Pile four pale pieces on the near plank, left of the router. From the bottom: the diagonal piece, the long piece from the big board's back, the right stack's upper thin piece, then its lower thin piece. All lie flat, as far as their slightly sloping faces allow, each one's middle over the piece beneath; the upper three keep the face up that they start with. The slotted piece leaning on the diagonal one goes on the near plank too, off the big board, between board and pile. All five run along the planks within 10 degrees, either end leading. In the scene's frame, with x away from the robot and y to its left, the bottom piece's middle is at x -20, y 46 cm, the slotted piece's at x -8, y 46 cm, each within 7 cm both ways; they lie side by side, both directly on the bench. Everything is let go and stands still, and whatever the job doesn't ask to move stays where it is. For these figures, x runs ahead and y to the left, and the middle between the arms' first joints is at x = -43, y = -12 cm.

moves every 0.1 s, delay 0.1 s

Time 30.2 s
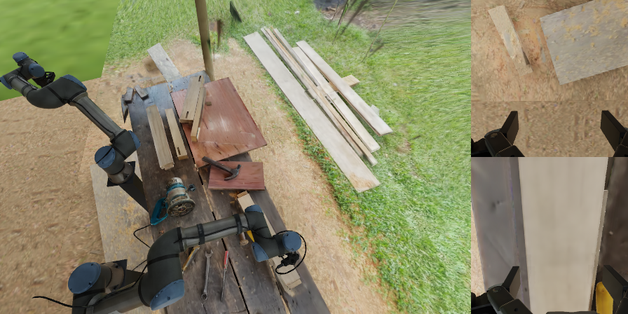C559 R549807300494599513410500457087 L167786558500600500516500401088

R500513500
R500513500
R500513500
R500512500
R500511500
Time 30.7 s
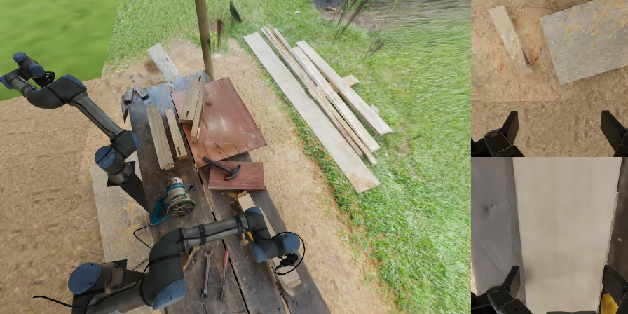C559 R549813300494599513410500457087 L167786558500600500516500401088

R500509500
R501505500500501500460
R500501500500501500460
R500500500500501500460
R500499500500500500460
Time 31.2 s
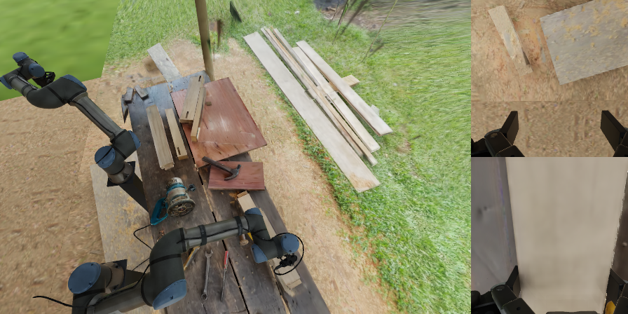C559 R549816300494599513409500458083 L167786558500600500516500401088

R500499500500500500460
R500499500500500500460
R500489500
R500479500
R496458500
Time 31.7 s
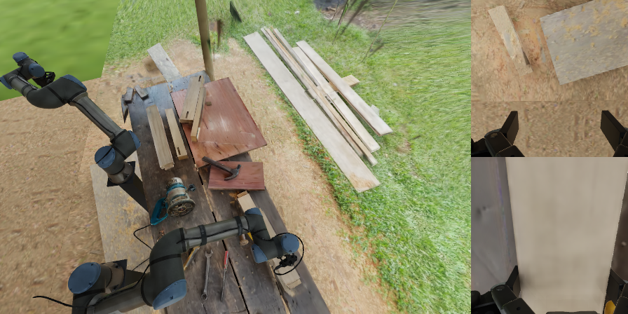C559 R549815300493599513409499458083 L167786558500600500516500401088

R494443501
R483433511
R475434522
R463444540
R458458549
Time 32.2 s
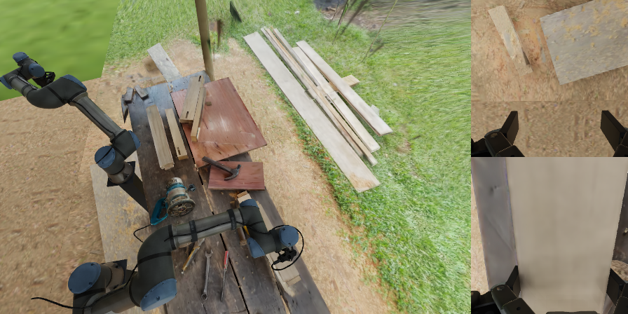C559 R542792304493599513409499458083 L167786558500600500516500401088

R454474559
R455481561
R455489563500501499490
R454492563
R454494563
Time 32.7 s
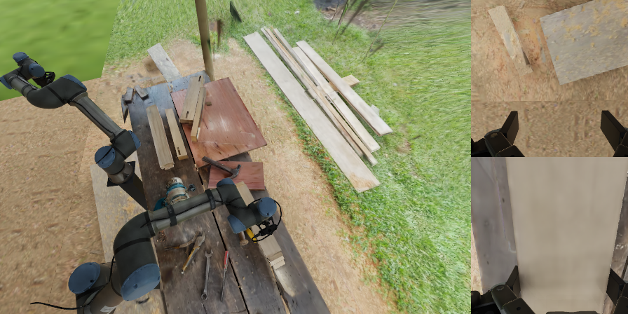C559 R521783330493599512409499459083 L167786558500600500516500401088

R454494563
R455494563500501500490
R455494563
R454494563
R454494563
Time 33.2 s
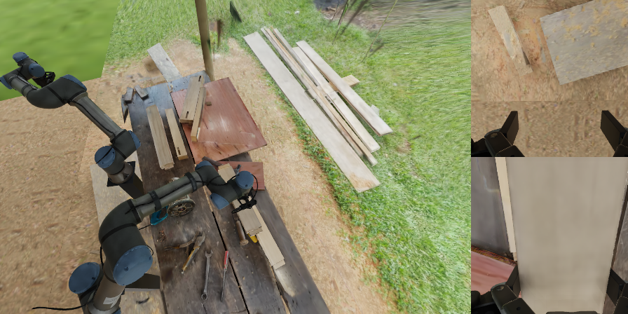C559 R498782361493599512408498460083 L167786558500600500516500401088

R453494563
R453495562
R452495561500501500490
R451495561
R450495560
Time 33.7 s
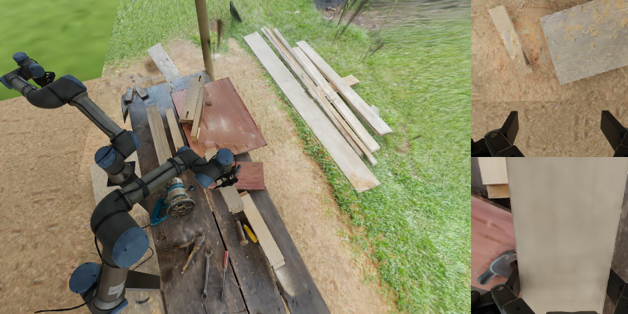C559 R479782386493599512408498460083 L167786558500600500516500401088

R449496559
R448496558
R447497558
R445498556500501500490
R445498555
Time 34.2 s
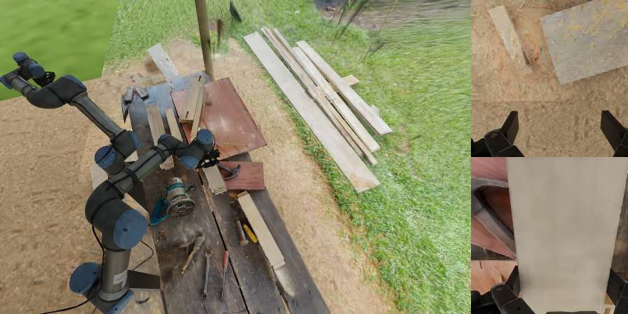C559 R455781412493599512408498461083 L167786558500600500516500401088

R443498554
R442498553
R441499551
R440499550
R439499549500501500490
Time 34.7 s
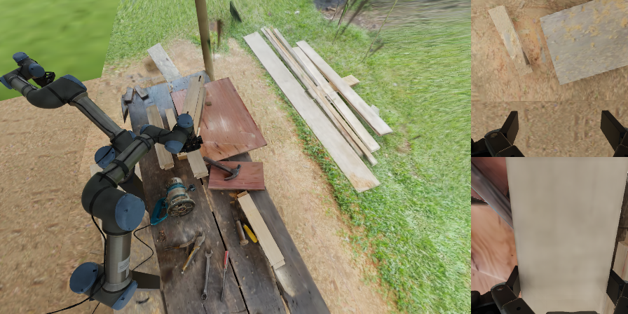C559 R429781436493599511408498462083 L167786558500600500516500401088

R438499548
R437500547
R436500546
R435500545
R436500545500501500490
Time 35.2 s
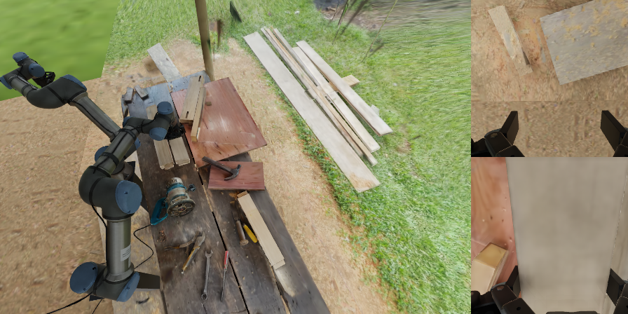C559 R401782457493599511407497463083 L167786558500600500516500401088

R436503544
R436506544
R441519540
R446529537
R465536524
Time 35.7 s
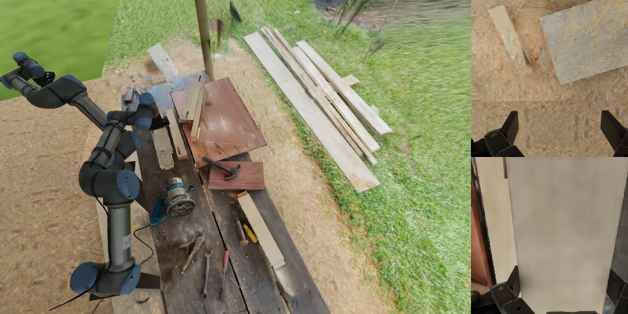C559 R374787476493599511407497464083 L167786558500600500516500401088

R480534514
R495525504
R497517502
R499509501
R499508501
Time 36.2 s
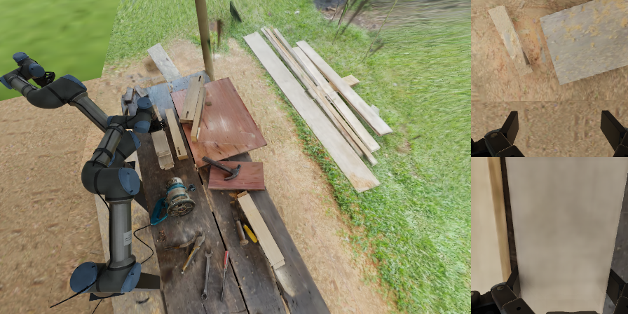C559 R367799481493599511407497464083 L167786558500600500516500401088

R499504500
hold
hold
R499497502
R499497502
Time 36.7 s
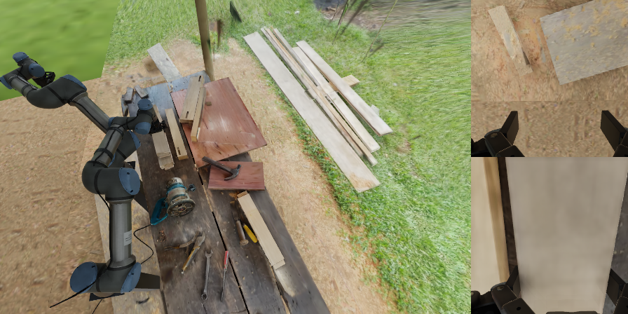C559 R367802480493599511407497464083 L167786558500600500516500401088

R499497501
hold
hold
R500498501
R500498501
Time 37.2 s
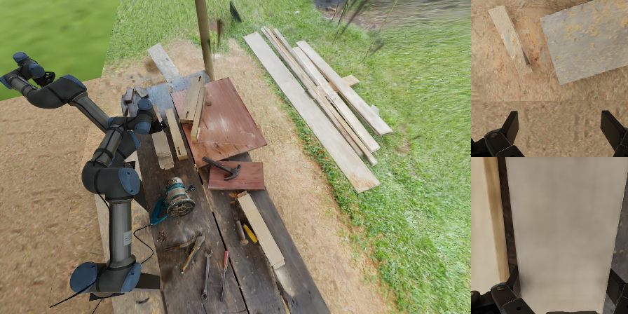C559 R367801480493599511407497463083 L167786558500600500516500401088

R500498501501501501514
R500499500500501501505
R500489500500501501505
R502480500
R506467496
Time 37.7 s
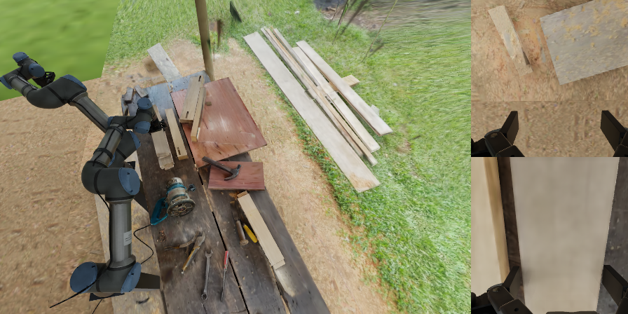C559 R366799481492599511407497464087 L167786558500600500516500401087

R511458493500499500500
R530461478
R545469466
R557483455
R558490455500500499500
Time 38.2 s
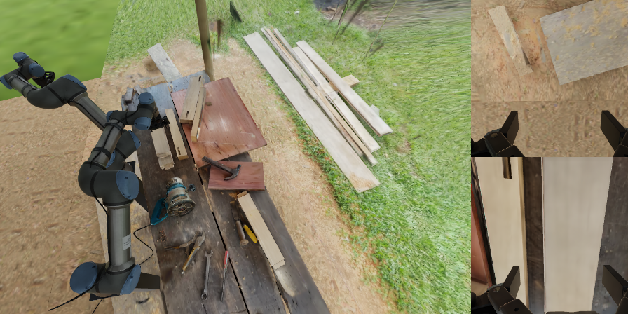C559 R378783472492599511407497463087 L167786558500600500516500401087

R559498453
R560498453500499499500
R560499453
R559499454
R559499453
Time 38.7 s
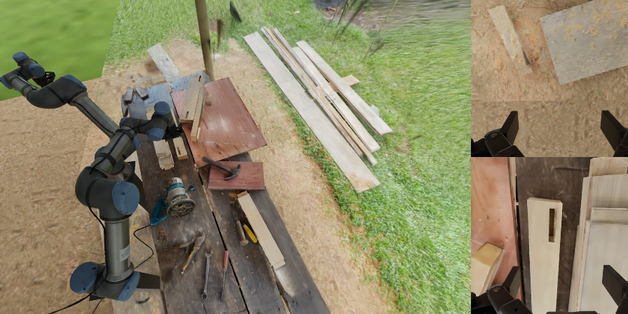C559 R404780451493599511407498462087 L167786558500600500516500401087

R559499453501499500500
R558500452
R558501452
R557502451
R557503451
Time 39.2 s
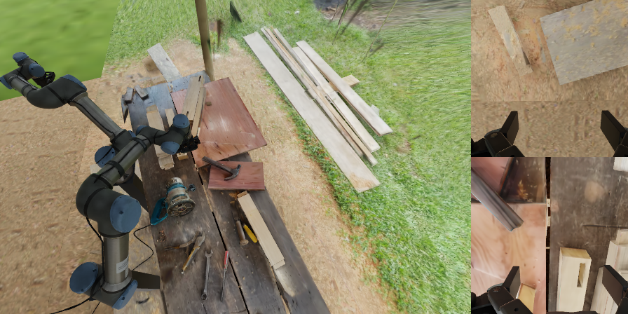C559 R431780430493599512408499461087 L167786558500600500516500401087

R556505450
R556506450500499500500
R555507448
R554507448
R553508447
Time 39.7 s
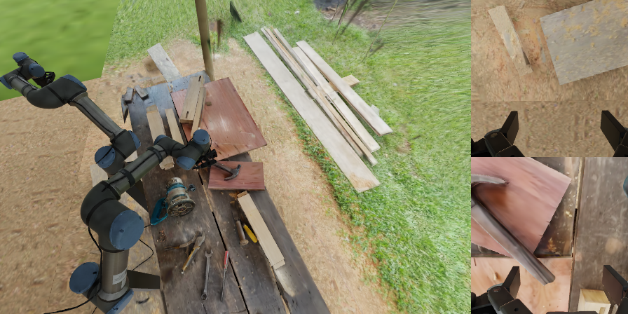C559 R459781405494599512408499460087 L167786558500600500516500401087

R553509447
R552512447500499500500
R551515446
R551515446
R551515446
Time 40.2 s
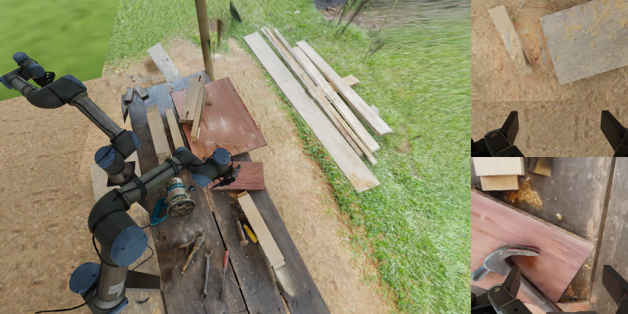C559 R483785381494599512409500459087 L167786558500600500516500401087

R550516446
R549517445500499500500
R549516445
R550516445
R550516445
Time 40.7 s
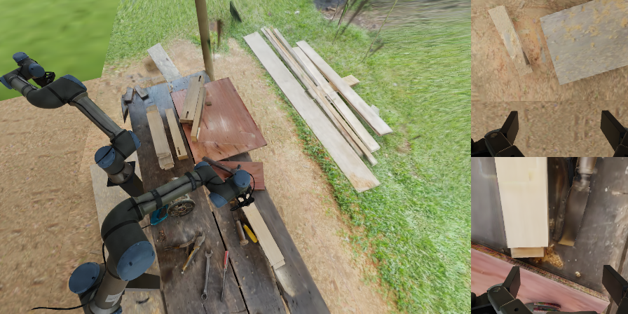C559 R503790358494599513409500458087 L167786558500600500516500401087

R549517444
R549520445500499501500
R548524446
R541534455
R534540462
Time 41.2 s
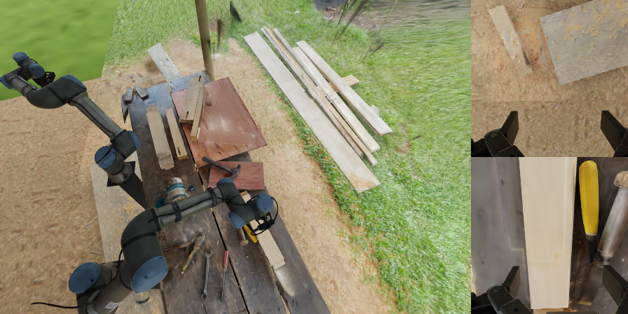C559 R526797334494599513410500457087 L167786558500600500516500401087

R519540479
R509533489
R500521498
R499512498
R499506499
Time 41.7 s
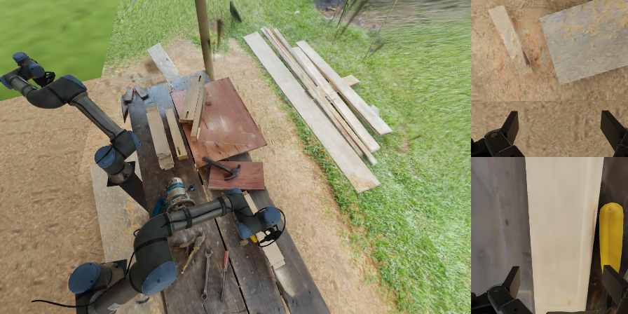C559 R533809327494599513410500457087 L167786558500600500516500401087

R499505499
R499505499
R499505499
R499504499
R499502499
hold
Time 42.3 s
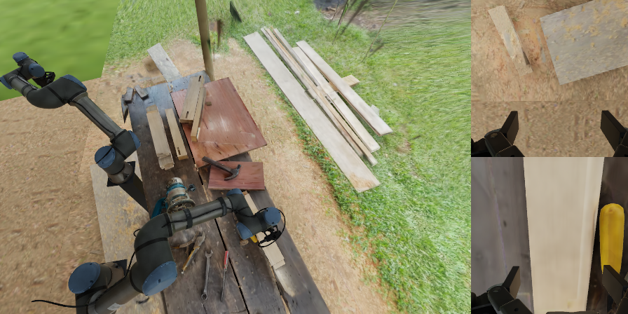C559 R533811326494599512410499457087 L167786558500600500516500401087

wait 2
R498502504
R496504509
R495506512500500499500
R495507512
R497509506
R499508504
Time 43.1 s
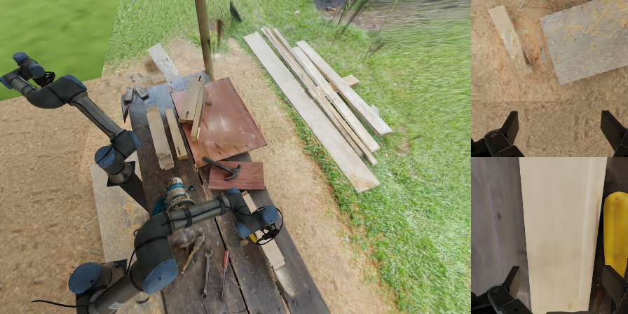C559 R531814329494599512409500458087 L167786558500600500516500401087

R500510501
R499513501
R500513501
R500513501
R500510501
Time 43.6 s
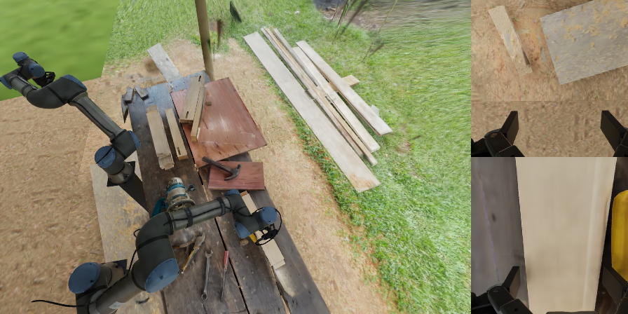C559 R531818330494599513409500458087 L167786558500600500516500401087

R499508501
R499505501500500500460
R500502501500500500460
R500500501500500500460
R500500501500500500460
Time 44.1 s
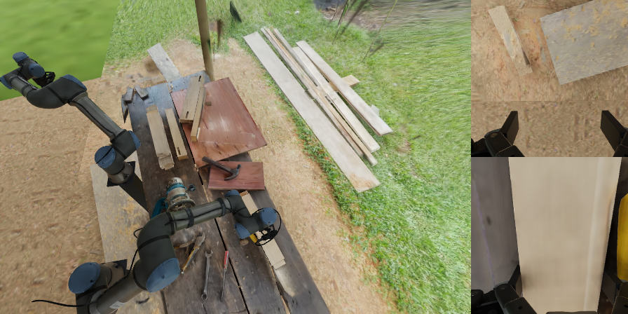C559 R531821330494599513409500458079 L167786558500600500516500401087

R500500501500500500460
R500500501500500500460
R500490501
R500480501
R500459501
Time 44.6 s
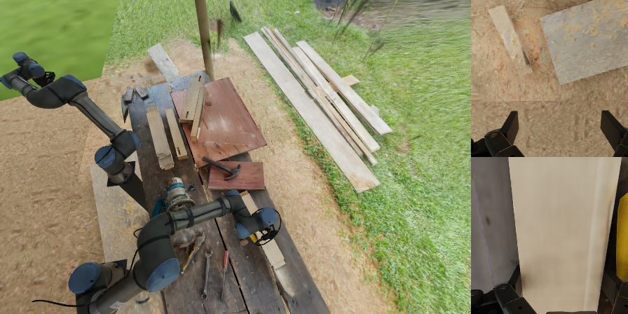C559 R530820330494599512409499458080 L167786558500600500516500401087

R502442502
R497429507
R493424512
R479432528
R469443541
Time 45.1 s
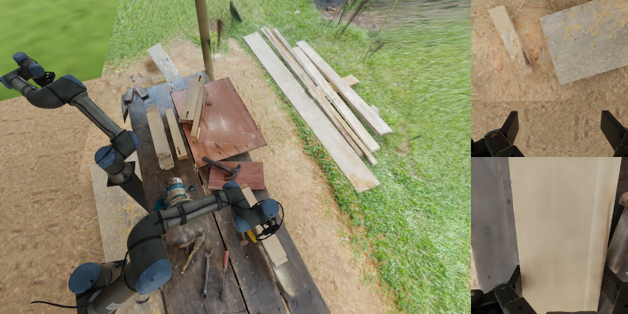C559 R529795332494599512409499458080 L167786558500600500516500401087

R456463554
R453473556500500501490
R451485559
R451489559
R449494561500501500490
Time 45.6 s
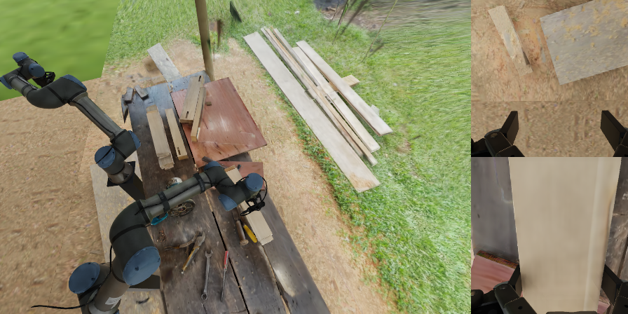C559 R509782356492599512409498458080 L167786558500600500516500401087

R450494560
R450495560
R449495559500500500490
R448495559
R448494558500500501490
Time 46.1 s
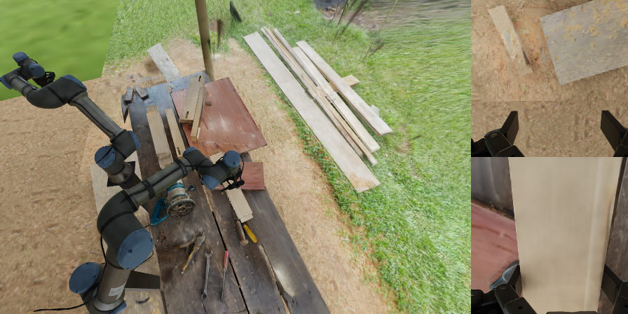C559 R486781382492599512409497459080 L167786558500600500516500401087

R447495557
R446495556500501501490
R444496556
R444495555
R443496555500500500490
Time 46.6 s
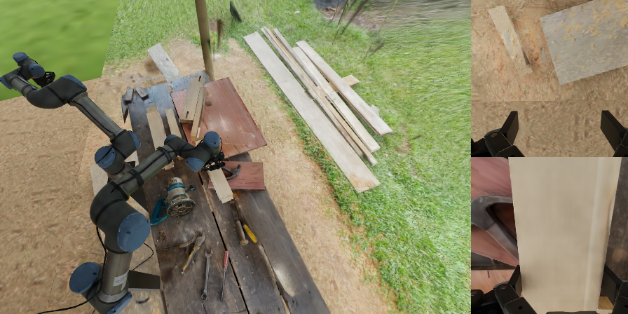C559 R462780408490599511408495461080 L167786558500600500516500401087

R443496554
R442499552500501501490
R441499551
R440500551
R439499551500500501490
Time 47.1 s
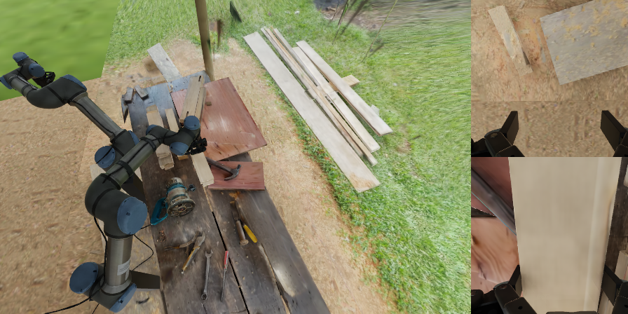C559 R436780431490599511408495462080 L167786558500600500516500401087

R439499549
R438499548
R437500547499501501490
R437500546
R436500545
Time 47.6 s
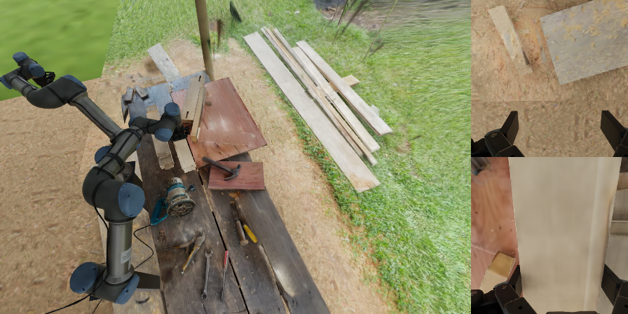C559 R408780453488599510408493463080 L167786558500600500516500401087

R435501545
R435502545
R435504545500500501490
R439511542
R442517541500501501490
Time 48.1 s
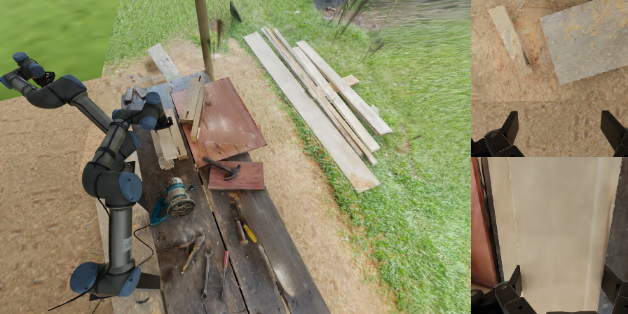C559 R379782473487599510407492463080 L167786558500600500516500401087

R460525527
R476528517
R492523505
R495516503
R498509500
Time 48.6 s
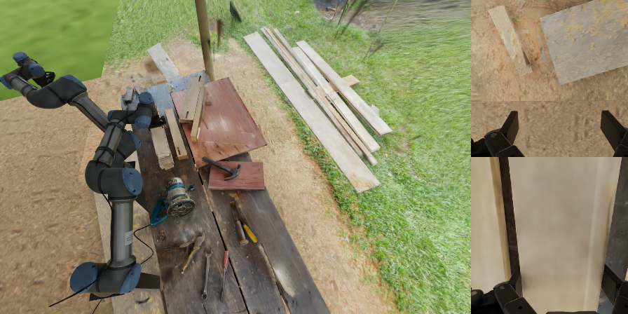C559 R366792483487599510407491464080 L167786558500600500516500401087

R499509500
R499505500
R499502501
hold
hold
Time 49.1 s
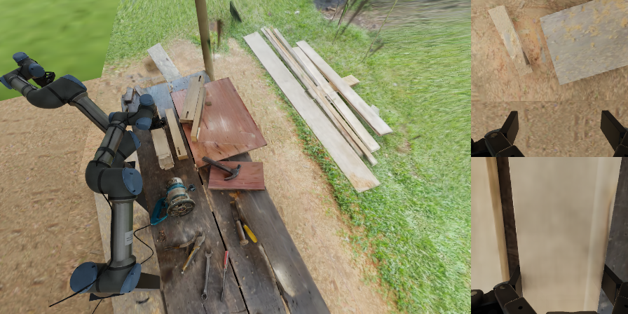C559 R366795483487599510407491464080 L167786558500600500516500401087

R499498500
R499498500
R499498500
R499497501
R499497501
R499498501
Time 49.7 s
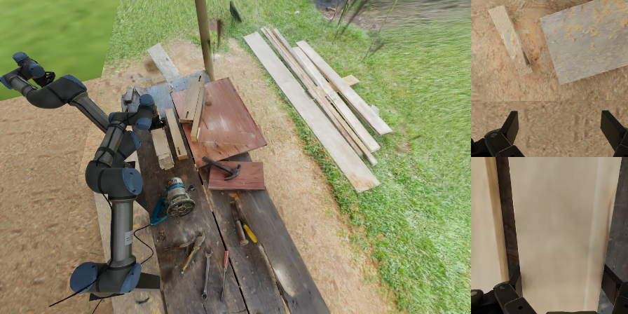C559 R365796483487599510407491464080 L167786558500600500516500401087

hold
hold
hold
R500499500500500501514
R500499500500500501508
R501488500500500500508
